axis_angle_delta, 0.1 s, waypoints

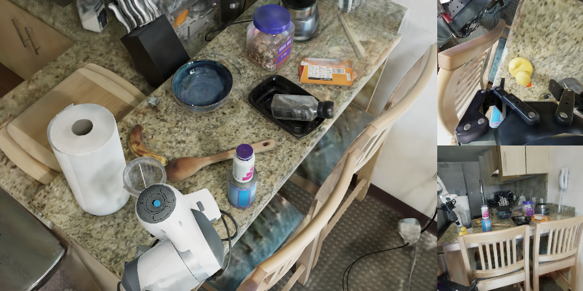R 366 113 101, 20 -17 -96, 55 84 -3, 83. Camera -87 154 1124, 56 -13 -82, -23 -97 0

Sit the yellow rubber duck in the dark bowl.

position: -0.3 -0.7 -1.2; rotation: -0.04 -0.95 -0.32 3.1; gripper: 8.2
